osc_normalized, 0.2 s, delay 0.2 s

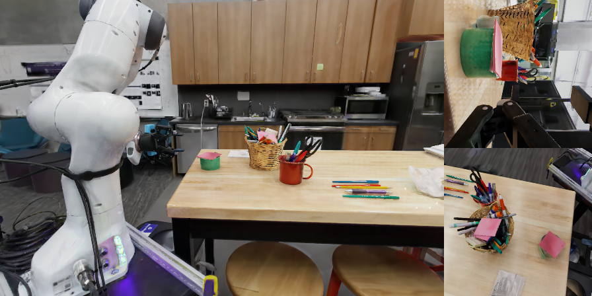R 395 142 110, 56 -83 0, 0 0 100, 60. Camera -191 -515 323, 76 59 -26, 61 -79 -1

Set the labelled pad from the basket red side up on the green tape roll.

done
